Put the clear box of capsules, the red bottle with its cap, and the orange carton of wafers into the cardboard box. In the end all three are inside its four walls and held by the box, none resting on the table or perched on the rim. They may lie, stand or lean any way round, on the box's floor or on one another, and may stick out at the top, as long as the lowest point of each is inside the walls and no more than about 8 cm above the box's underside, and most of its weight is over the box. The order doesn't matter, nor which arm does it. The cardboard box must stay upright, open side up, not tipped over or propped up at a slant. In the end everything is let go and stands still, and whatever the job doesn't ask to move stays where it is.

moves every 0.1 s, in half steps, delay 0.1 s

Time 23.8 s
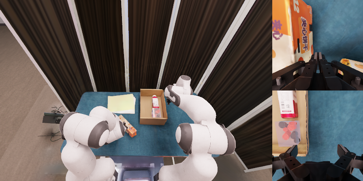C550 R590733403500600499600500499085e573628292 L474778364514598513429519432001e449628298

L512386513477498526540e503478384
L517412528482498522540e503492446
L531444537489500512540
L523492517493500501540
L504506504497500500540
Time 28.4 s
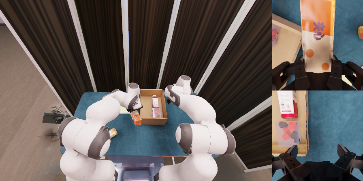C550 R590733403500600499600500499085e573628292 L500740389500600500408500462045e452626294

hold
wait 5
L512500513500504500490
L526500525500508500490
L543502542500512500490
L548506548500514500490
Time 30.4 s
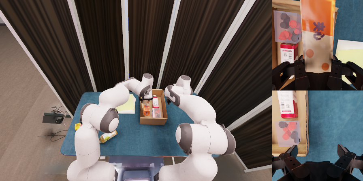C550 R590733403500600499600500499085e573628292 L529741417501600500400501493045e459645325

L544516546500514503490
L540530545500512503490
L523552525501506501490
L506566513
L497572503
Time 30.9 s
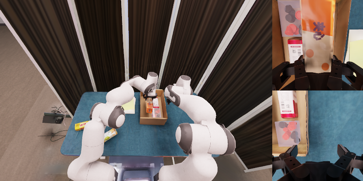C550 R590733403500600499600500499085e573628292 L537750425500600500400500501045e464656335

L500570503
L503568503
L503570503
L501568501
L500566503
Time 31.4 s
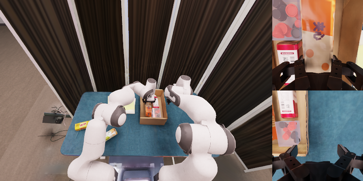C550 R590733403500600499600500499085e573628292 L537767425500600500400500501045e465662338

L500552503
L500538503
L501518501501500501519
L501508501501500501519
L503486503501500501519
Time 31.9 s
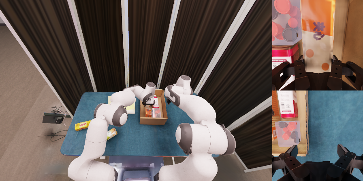C550 R590733403500600499600500499085e573628292 L537775425501600500400501501051e466665340

L501470501500500500513
L499434499
L499412496
L497398497500500503521
L500400497499500501521
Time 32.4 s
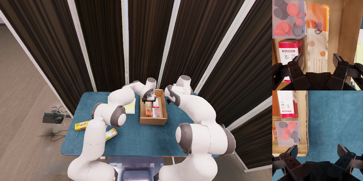C550 R590733403500600499600500499085e573628292 L537753425500600501400500500072e465658336

L501418499499502501518
L499434499499502501509
L499472499
hold
L501512501
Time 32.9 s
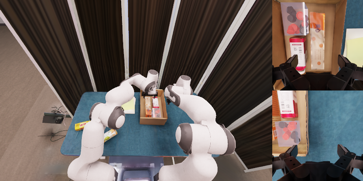C550 R590733403500600499600500499085e573628292 L537741425500600500400500501085e464653332

L501510501
L501504501
L500504500
L500504500
hold
hold
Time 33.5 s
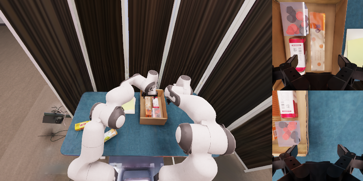C550 R590733403500600499600500499085e573628292 L537742425500600500400500501085e464654333

hold
hold
hold
hold
hold
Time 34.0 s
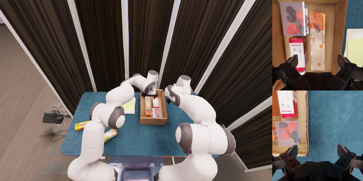C550 R590733403500600499600500499085e573628292 L537742425500600500400500501085e464654333

hold
hold
hold
hold
hold
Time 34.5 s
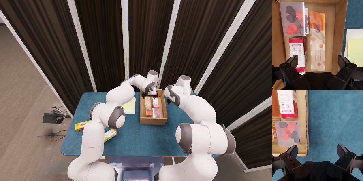C550 R590733403500600499600500499085e573628292 L537742425500600500400500501085e464654333

hold
hold
hold
hold
hold
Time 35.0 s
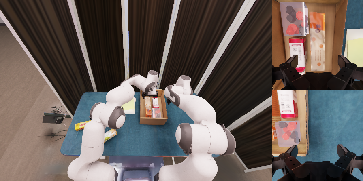C550 R590733403500600499600500499085e573628292 L537742425500600500400500501085e464654333

done
